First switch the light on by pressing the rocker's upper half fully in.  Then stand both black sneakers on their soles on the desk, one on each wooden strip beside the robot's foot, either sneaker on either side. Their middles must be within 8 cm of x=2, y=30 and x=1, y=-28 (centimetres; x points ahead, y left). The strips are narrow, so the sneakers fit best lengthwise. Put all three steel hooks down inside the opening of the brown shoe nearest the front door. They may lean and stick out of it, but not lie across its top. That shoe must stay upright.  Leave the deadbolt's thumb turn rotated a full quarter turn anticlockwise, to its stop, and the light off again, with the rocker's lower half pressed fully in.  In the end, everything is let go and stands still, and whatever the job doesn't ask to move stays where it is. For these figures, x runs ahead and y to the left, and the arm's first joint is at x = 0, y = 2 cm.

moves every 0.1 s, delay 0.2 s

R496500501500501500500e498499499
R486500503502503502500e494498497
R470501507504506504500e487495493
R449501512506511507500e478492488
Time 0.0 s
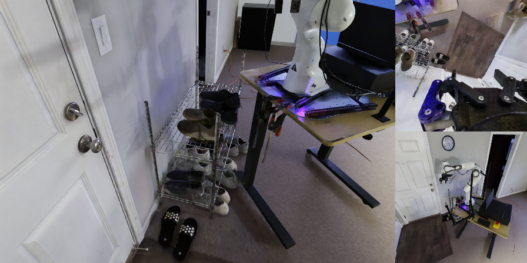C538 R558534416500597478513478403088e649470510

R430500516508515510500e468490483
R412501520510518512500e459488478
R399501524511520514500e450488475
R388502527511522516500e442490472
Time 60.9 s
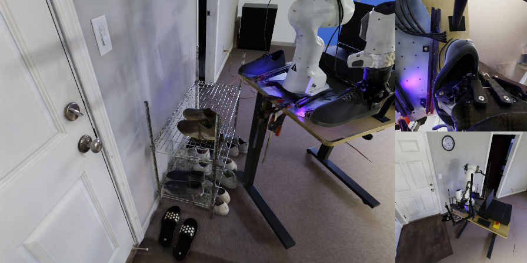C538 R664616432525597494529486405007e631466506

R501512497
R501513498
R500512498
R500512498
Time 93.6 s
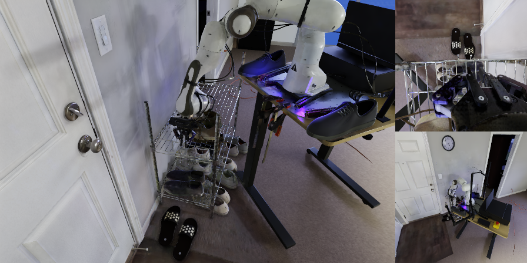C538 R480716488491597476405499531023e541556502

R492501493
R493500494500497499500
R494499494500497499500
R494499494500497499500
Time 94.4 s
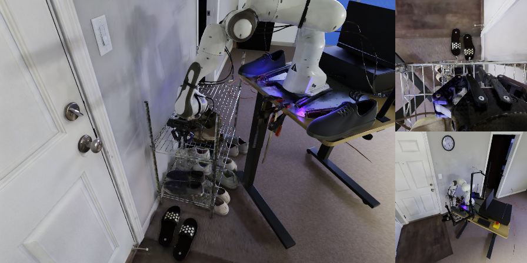C538 R478717486492597476404500528023e542558500

R501501502
R501500502
hold
hold
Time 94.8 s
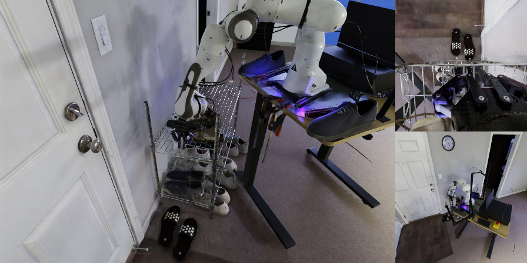C538 R478717485493597476404500528023e542559498

hold
R499500498
R498502495
R498503494
R497504492
R497505490
R497505490
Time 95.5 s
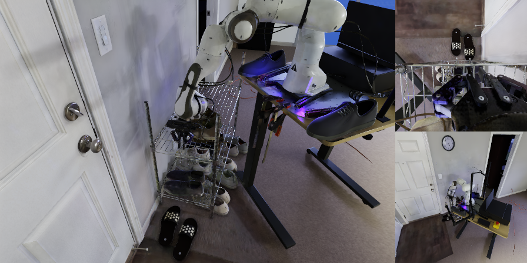C538 R478717485493597476404500528023e542559498

R497506489
R497507489
R497506491
R497506492
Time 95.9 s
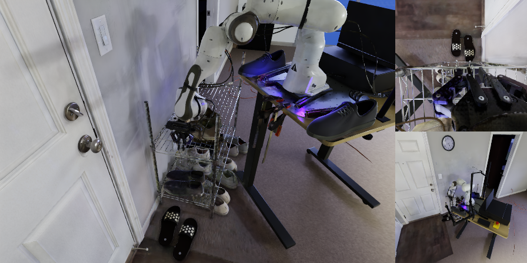C538 R477718483493597475404500528023e542561497

R497506492
R497506493
R497506493
R497507493
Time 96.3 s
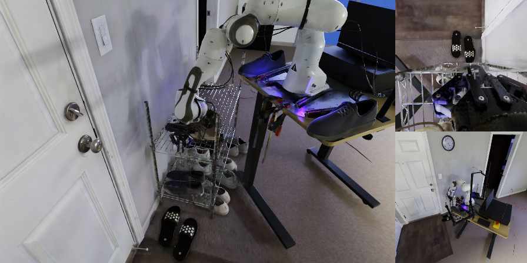C538 R477720481493597475404500528023e543562496

R497507494
R497508494
R497508493
R497508494
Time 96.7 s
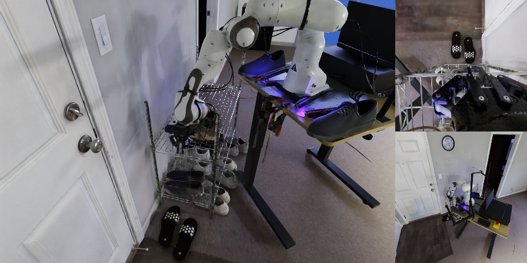C538 R476721479493596475404500528023e543564495

R497509495
R497510495
R497509496
R498510497
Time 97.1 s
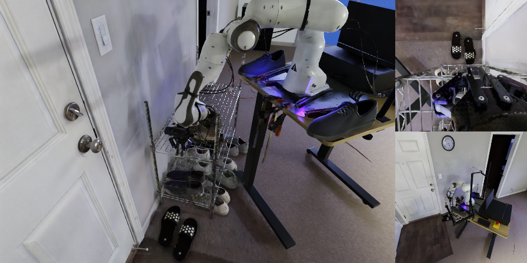C538 R476723477493597475404500528023e544567494

R498510498
R498509498
R499509501
R500508503
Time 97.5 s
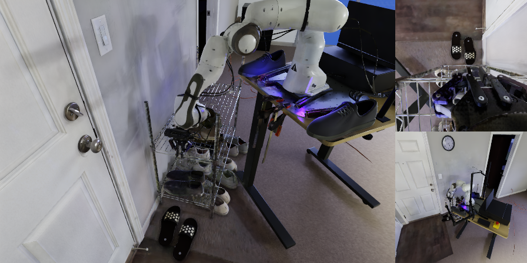C538 R475725476493597475404500528023e545569493

R500507504
R500507505
R500507506
R500506505
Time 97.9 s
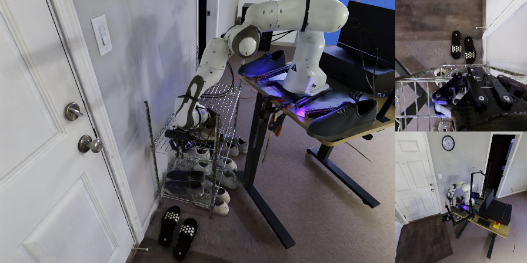C538 R476727477493597475404500528023e545572493

R501506506
R501506507
R501506508
R502507510
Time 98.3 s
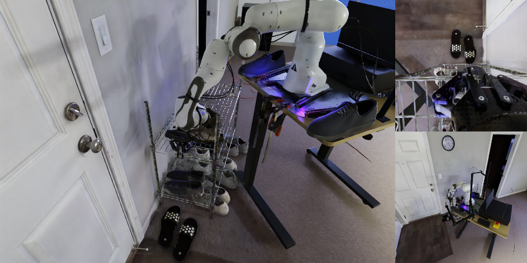C538 R476729478493597476404500528023e546573493

R503508512
R504509513
R504508514
R504508514
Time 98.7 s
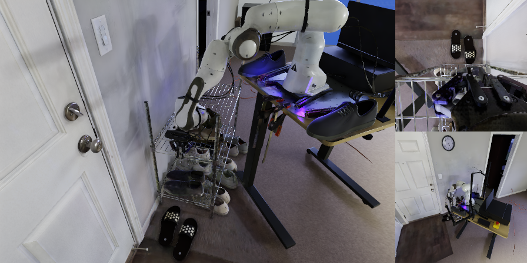C538 R476729478493597475404500528023e546574493

R504507514500500500477
R505507514500500500477
R505507514501500500480
R507507513501500500490
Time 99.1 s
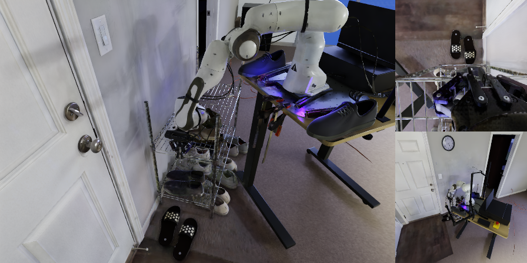C538 R475729478493596475404500528016e546574494

R509507513501500499495
R509507513501500499495
R509507513501500499495
R509507513
R509507513
R509507513
R509507513
R509507513
R509507513
R509507513
R509507512
R509507513
R509507513
R509507513
R509507512
R509507513
R509507513
R506499508
R503491503
R501480497
R498469491
R498452485
